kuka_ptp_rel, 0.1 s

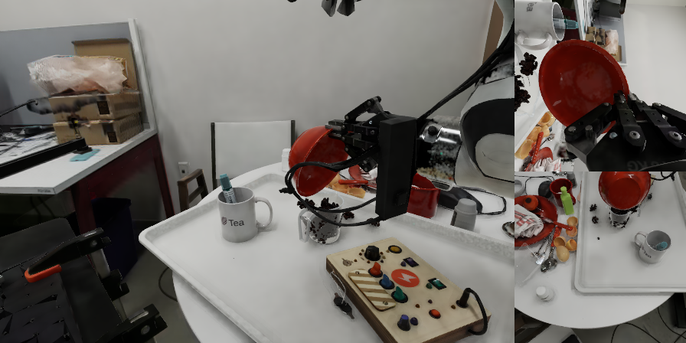R joints -33 62 3 -77 64 74 -55, 601 -56 248, 2 100 -1, -4 1 100, 4. Camera 155 -369 396, 59 71 -39, 75 -66 -7

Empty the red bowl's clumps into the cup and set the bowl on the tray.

PTP_REL {A1 -0.26, A2 0.61, A3 0.17, A4 0.65, A5 0.16, A6 -0.52, A7 0.23}
GRIP(0.0)
